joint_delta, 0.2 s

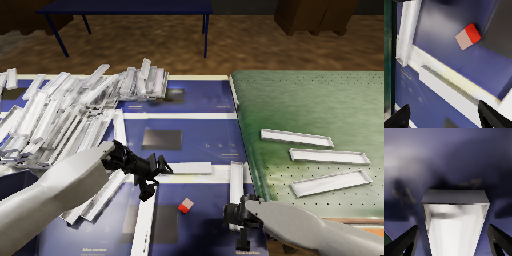R joints -26 -45 68 111 65 18 76, 402 -114 25, 19 -3 -98, 14 99 0, 74. L joints 26 58 -46 -107 -31 -36 48, 495 162 172, 10 -61 -79, -25 75 -61, 71. Torso joints -310. Base. Camera 156 59 786, 69 0 -73, 0 -100 0

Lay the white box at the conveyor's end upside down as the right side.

R501500500500501500500491 L502500497500500500500501 B500500500
